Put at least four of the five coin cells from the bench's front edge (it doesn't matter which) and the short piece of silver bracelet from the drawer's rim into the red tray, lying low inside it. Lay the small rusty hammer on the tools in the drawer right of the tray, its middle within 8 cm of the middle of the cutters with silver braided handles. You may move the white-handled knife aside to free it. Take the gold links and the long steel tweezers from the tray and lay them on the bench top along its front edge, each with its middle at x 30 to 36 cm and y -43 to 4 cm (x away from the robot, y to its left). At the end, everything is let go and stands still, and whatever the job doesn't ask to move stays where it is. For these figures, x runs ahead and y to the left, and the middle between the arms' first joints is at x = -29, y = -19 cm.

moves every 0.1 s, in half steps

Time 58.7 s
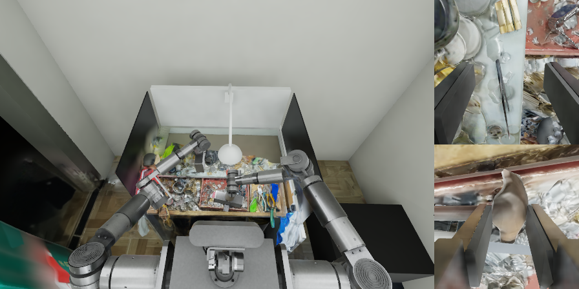C551 R516797376494598520402490520020e587679359 L481772422507600503497503400041e422713363

R555446491502500492490e555474507
R583462503500502493490
R610476522500502493490
R622484538501502490490
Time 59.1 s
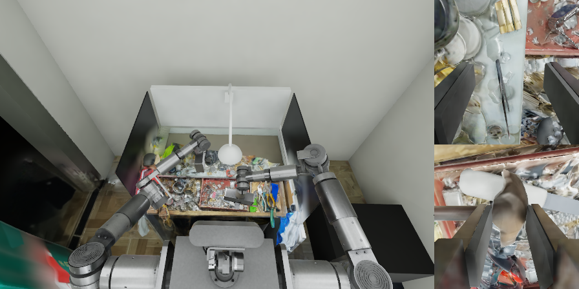C551 R533790377500598520402496520020e599673360 L481772422507600503497503400041e422713363

R616494557502504483490
R602500572501504478490
R589506582501504478490
R583510584501504478490
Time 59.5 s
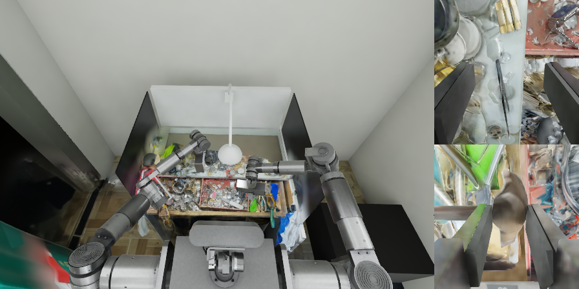C551 R554790392515597521403510521020e606672360 L481772422507600503497503400041e422713363

R554528561501504486490
R529544538500502493490
R512542516
R504532507
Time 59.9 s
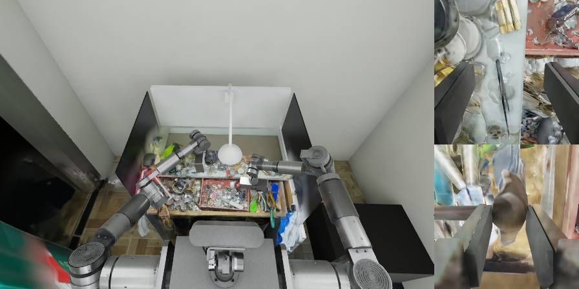C551 R560797399520596520404515522020e605678361 L481772422507600503497503400041e422713363

R500516500499500498522
R500504500499500498522
R500500500502500499513
hold
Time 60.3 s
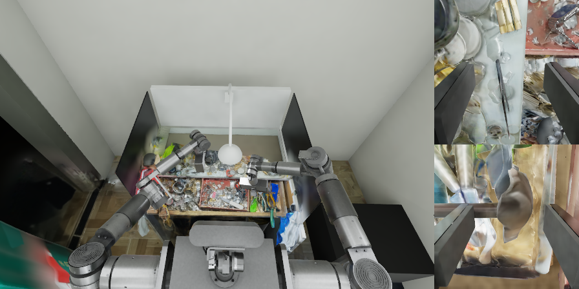C551 R560799399521596520404516523041e605680361 L481772422507600503497503400041e422713363

Re507508500
Re507510500
hold
hold
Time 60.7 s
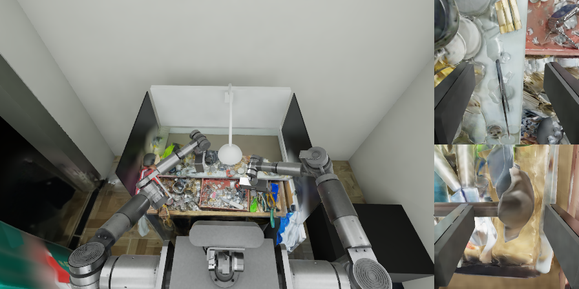C551 R560799400521596521404516523041e605680361 L481772422507600503497503400041e422713363

hold
R496484498
R493468492
R499444475499500505500
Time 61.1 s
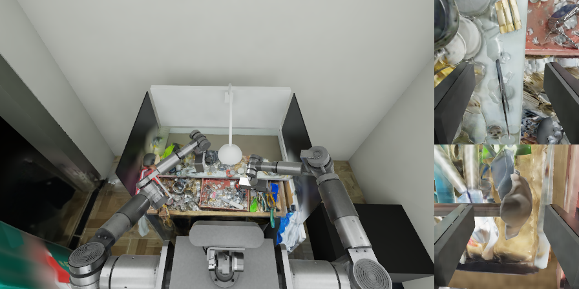C551 R559795397520596520404516522041e607677361 L481772422507600503497503400041e422713363

R506426459498500508500
R520422451497500511500
R525426444498498513500
R523444459499500510500
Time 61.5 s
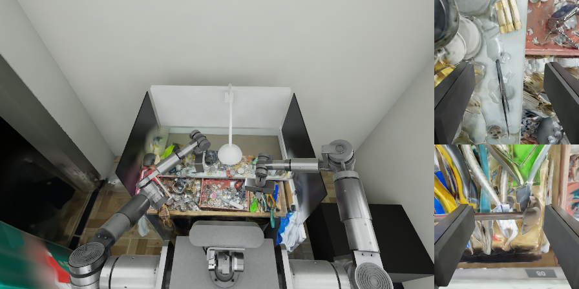C551 R562781386513598517403509521041e618665358 L481772422507600503497503400041e422713363

R515462475500500507500
R507482489
R503494498
hold
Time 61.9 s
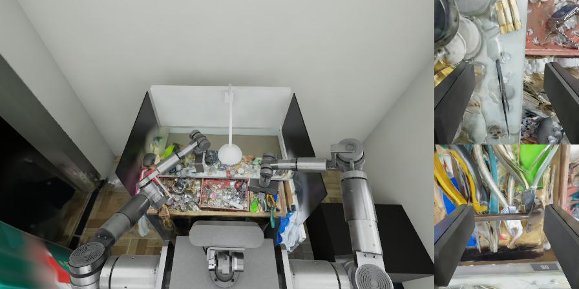C551 R564778383511598517403507521041e622662356 L481772422507600503497503400041e422713363

hold
hold
hold
hold
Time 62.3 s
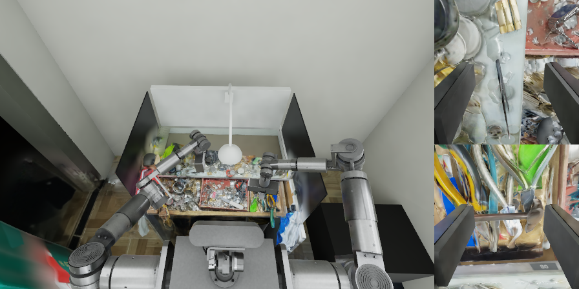C551 R564778383510598517403507521041e622662356 L481772422507600503497503400041e422713363

hold
hold
hold
hold
